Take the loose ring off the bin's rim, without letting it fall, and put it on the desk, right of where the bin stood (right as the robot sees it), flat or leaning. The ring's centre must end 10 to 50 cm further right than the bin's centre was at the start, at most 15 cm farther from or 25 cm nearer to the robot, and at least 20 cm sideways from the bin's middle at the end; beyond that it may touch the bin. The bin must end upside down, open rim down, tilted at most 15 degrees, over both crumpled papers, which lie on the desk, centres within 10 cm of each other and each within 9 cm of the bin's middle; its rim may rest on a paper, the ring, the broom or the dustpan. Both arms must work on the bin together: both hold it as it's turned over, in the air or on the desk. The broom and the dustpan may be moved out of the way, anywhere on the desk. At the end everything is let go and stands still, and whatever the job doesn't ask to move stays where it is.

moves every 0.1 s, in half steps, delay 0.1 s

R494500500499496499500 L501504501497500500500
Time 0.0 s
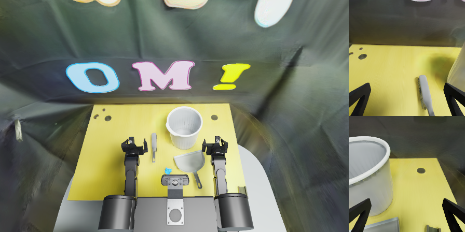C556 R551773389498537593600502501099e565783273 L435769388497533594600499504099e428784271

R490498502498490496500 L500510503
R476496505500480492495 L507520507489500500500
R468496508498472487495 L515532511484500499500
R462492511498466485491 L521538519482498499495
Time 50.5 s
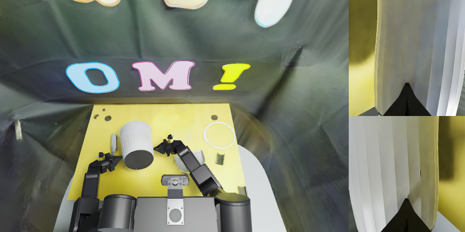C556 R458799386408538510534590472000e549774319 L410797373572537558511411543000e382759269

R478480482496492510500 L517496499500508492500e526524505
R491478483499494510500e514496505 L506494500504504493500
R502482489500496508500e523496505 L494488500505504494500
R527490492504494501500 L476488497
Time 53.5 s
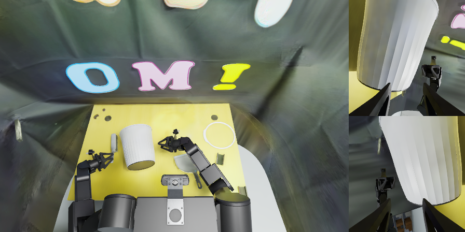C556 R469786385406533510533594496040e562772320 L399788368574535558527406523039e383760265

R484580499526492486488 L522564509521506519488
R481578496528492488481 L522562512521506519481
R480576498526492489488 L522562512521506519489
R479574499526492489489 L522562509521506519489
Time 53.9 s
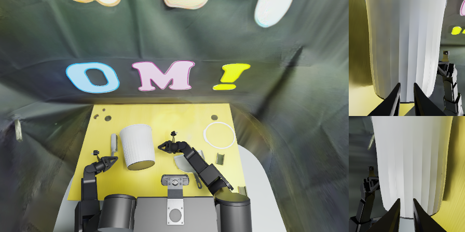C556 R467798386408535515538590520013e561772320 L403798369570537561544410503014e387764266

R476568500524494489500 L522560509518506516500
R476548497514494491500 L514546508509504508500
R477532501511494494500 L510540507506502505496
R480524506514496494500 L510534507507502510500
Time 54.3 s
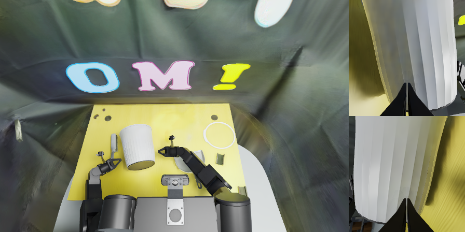C556 R465809385409537518541584534001e559772321 L406807370569537562554417489001e390766269

R480524506511496494496 L514536505505502507500
R479516505510494495500 L516530504504502504500
R480514506508496494500 L512526505503502503500
R483506509507496495500 L507520504
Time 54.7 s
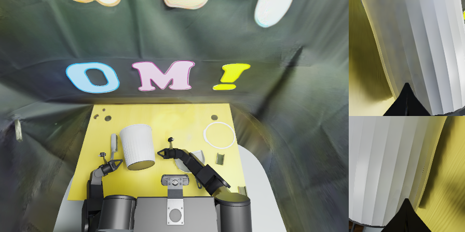C556 R463814384409538519542581541000e558771322 L407811371568537564559421484000e391767271

R483504506507496498500 L509520505501500501500
R483508509508496497500 L510520504504500504500
R480510506507496495500 L514524502503502503500
R483506506505496494500 L511518502
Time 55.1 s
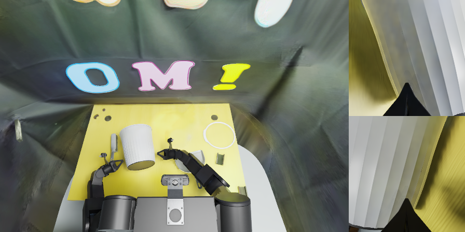C556 R463816384409537520542579544000e557771323 L408814371567537564561423481000e392768272

R485498508504496496500 L506512505
R486494509 L506506505
R486494509 L507506504
R486494509 L507506504
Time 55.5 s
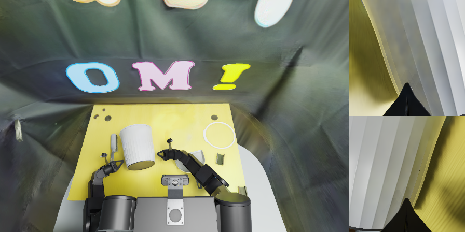C556 R462817384410538520543578545000e556771323 L408815371567537564561423480000e392768273

R488494508 L507506504
R489492506 L506506503
R494498503 L504504501
hold
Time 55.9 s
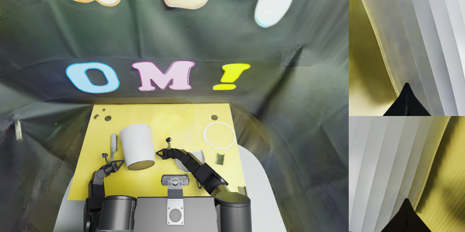C556 R461816385410538520543577546000e555770324 L409815372567537564561423481000e392768274

hold
hold
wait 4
R494500497 L504500501
R490500496 L509500502
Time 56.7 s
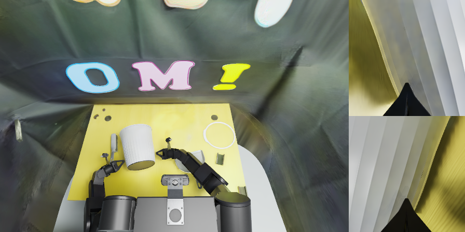C556 R461816385410539520543577546000e554770325 L409816372567537564561423481000e393768274

R484500494 L517498502
R481500491 L523496502
R481500488 L525492499
R481498485 L528492496
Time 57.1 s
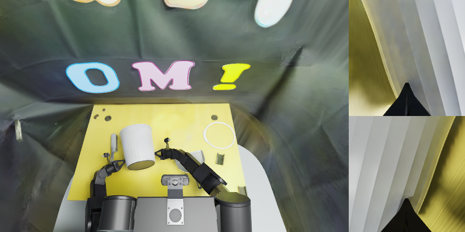C556 R458816385410539520544577547000e553770325 L411816373566538564561423482000e394769273

R474478476489502506500 L532478492495500490500
R470460467478504512500 L536468484487498482500
R460422463477504519500 L537446480485498478500
R457404461478502521500 L542422487488500478500
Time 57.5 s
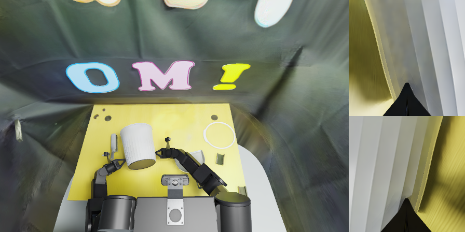C556 R459816385413544521548581534000e553771323 L412813373566540564556418493000e394769271

R453386462481502523500 L546404494492502479500
R447378460483500525500 L548400495492504479500
R446374450481498526500e494512480 L544400491492504479500
R447372448481498526500e492510485 L542402487492506479500
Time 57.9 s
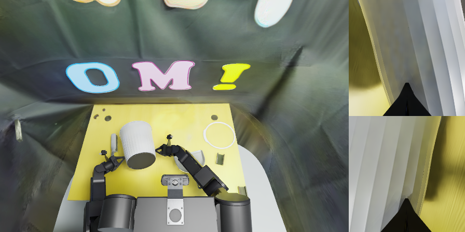C556 R460804385413544521547587513000e555773319 L413800372567538563543410509000e393768266

R451376447485494525500 L543410483492506479500
R450380448483494528500 L539416484491506481500
R451394447481496526500 L540430483489508479500
R451404447480496525500 L536438482489506479500e503502497
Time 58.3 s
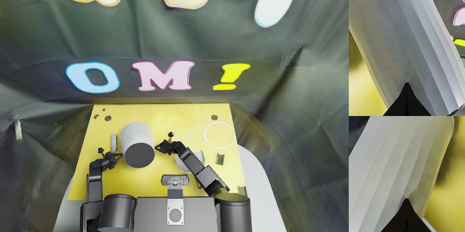C556 R461790384411542520542591495000e557773319 L414786371570536562529407521000e391767264

R447408446480494525500 L532444483486504479500e501502499
R451410450480496525500 L533440485488504478500
R453428454491492522500 L535456489497508489500
R450444454501490520500e480506492 L532466494508510497500
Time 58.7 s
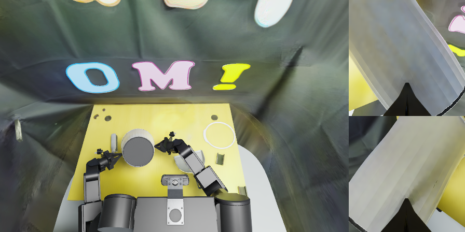C556 R461782382410539519536591479000e555774318 L414780369573535559516408535000e390766263

R451462452501488514500 L531476496507510498500
R453468451500486511500 L534480496506510497500
R456468451502484510500 L535480494506510497500
R456468451503486511500 L535480494506510497500
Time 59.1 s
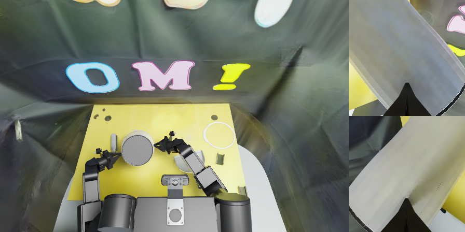C556 R461780383409537520533592478000e554774317 L413778369572535560516407534000e390766263

R454468452503486511500 L535480494506510497500
R454468452503486511500 L537480496506510497500
R454496452502486510500 L537508496506512497500
R454520452502486510500 L538530494508512497500
R455534448496486507500 L539540493501510493500
R460544446492488506500 L546540491497508492500
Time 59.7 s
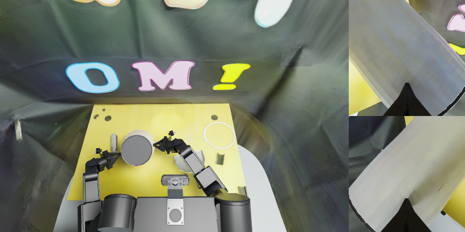C556 R460781383408534520531593482000e555774317 L412781369572534560518407531000e390766263

R458538448495488506500 L546536491500510494500
R458546445492488503500 L548544490497510492500
R461550442487488502500 L552544488493510490500
R468552440486488501500e497508486 L546544483493510490500
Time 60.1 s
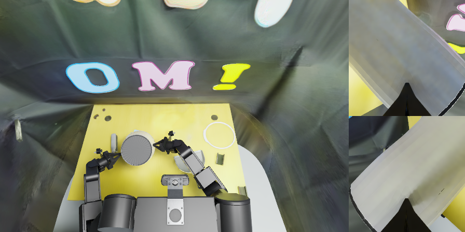C556 R459782384407530521528595487000e555774317 L412783370572532561519405527000e391767264

R474554440484488499500e501508484 L543544480491510492500
R479556440487488496500 L542546479490508491500
R482556446487490496500 L536542479490508491500
R491556448486490495500 L532540478490508491500
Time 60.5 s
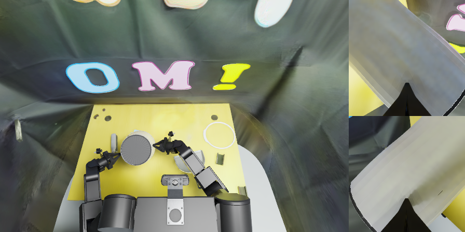C556 R459782384406529520526596487000e556774317 L411784371573531561518405526000e391767264

R497554451486490495500 L526534478491508492500
R500500500500500500500 L500500500500500500500
R500500500500500500500 L500500500
R491500495
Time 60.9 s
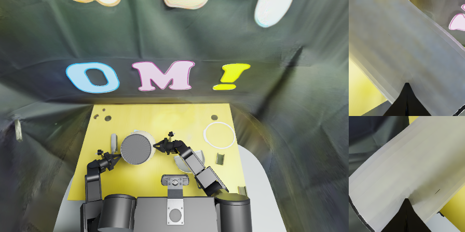C556 R459783383406529519527595488000e556774317 L412787370574531560517406528000e392767264

R494502495
R494502495
hold
hold
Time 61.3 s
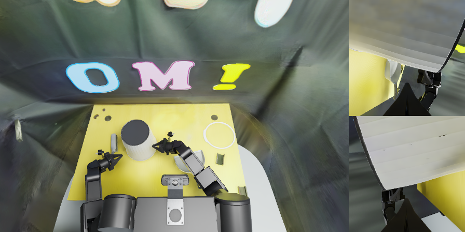C556 R458783383406529519527595488000e555774317 L413787370574531559517406528000e392767265

hold
hold
hold
hold
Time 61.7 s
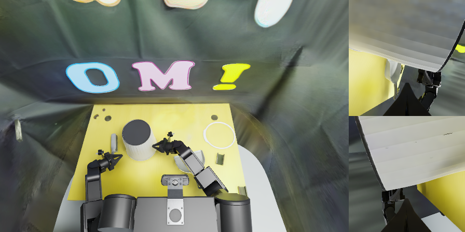C556 R458783383406529518527595487000e555774317 L413787370574531559517406528000e392767265

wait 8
R503502511500504497500 L495498509500498500500
R507506522500506497500 L492498517
R510510542501512496500 L482496538500496503500
R513510566502520491500 L471500552499492504500
R503498579505520491500 L466500564497492506500
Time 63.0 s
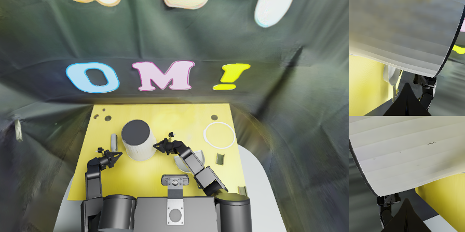C556 R460787386409533524530594484000e555774318 L411786375574531560517405528000e391767269

R495488579505518494500 L467502565497492506500
R494490551503510497500 L479504538496494504500
R493492543503508497500e489480533 L484508532496494502500
R493496546501510496500e490478534 L489510536496494504500
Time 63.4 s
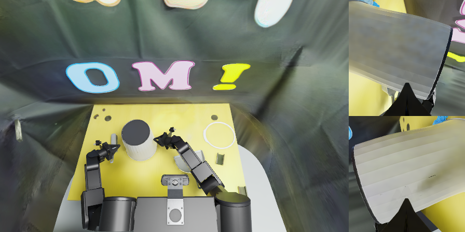C556 R459787398413536534531593482000e550771323 L407784385570533563519406529000e390766279

R491492546503506494500 L490508540497494503500
R487488532 L496502534
R488490516 L497512524496496502500
R493492513 L498512520
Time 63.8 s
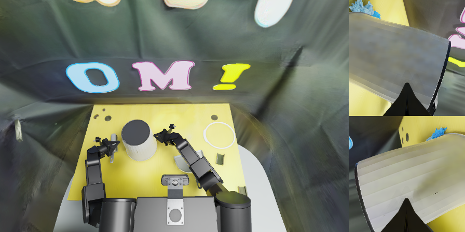C556 R458787404415538537533592481000e549768328 L405785392568535565520407530000e390765285

R495490514503502500500 L499506518
R492486514 L498508517
R491486510e504486517 L499510510499498501500
R493486510e508486518 L499510510
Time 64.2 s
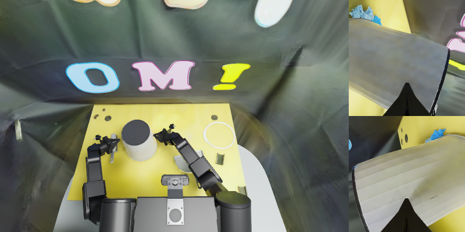C556 R458788405415538538532592479000e548767329 L405784396567536565520407531000e390764288

R500488508506498497500 L500510511
R507492510 L501508514
R509494508 L502508507
R509494508 L504510501
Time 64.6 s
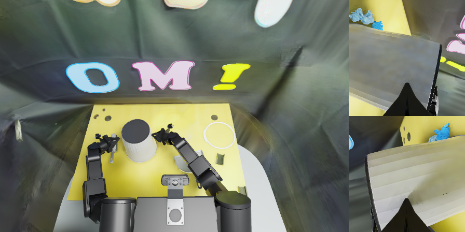C556 R455787405415537537532593480000e548766330 L404784398566536566521407530000e390764290

R509494508 L504512498
R505494507 L504512498
R500496503 L504512498
L504510498
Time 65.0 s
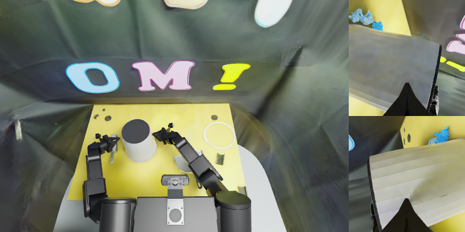C556 R456786406415537538532593481000e548766331 L404785398566537566521407531000e390764290

L506508500
L504506498
L501504499
hold
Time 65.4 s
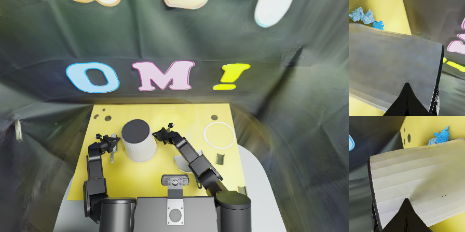C556 R456786406415537538532593481000e549765331 L405785398566537565521407531000e390764291

hold
Re519484518
Re535468535
R507504501e543454545
R509504502e541450546
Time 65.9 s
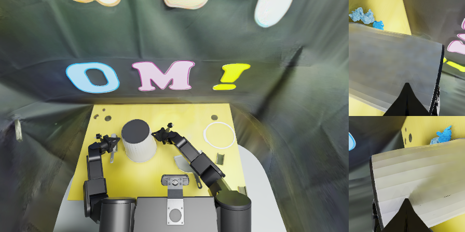C556 R456785406415536538532593482000e552762335 L405785398566537565521407531000e390764291

R503510497e536444550
R504512498e533436552
R511510502e527444544
R514510505
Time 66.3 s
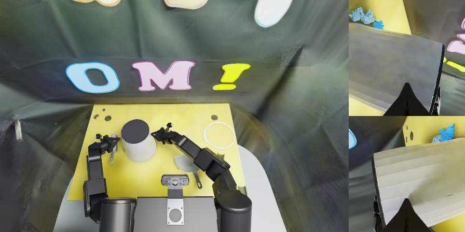C556 R455785406414536537532593484000e557755342 L405785398566537565521407531000e390764291

R509508502496506502500
R504506501
R504502501
R504498504
